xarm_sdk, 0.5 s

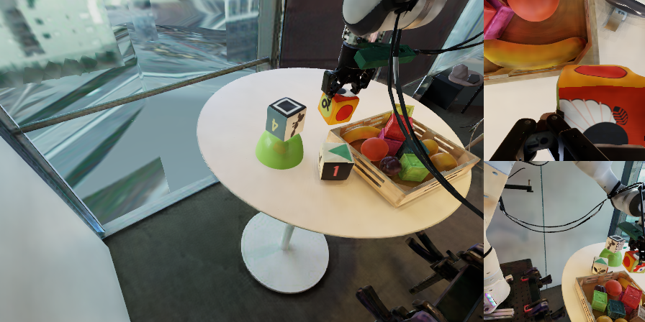R 664 -145 143, 0 -1 -100, 31 95 -1, 68. Camera 321 435 509, 58 -39 -71, -56 -83 1
arm.set_servo_cartesian([664.0, -145.0, 142.9, -179.5, 0.0, 161.9])
arm.set_gripper_position(655)

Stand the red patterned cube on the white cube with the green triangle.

arm.set_servo_cartesian([601.9, -88.8, 159.1, -179.8, 0.1, 148.7])
arm.set_gripper_position(266)
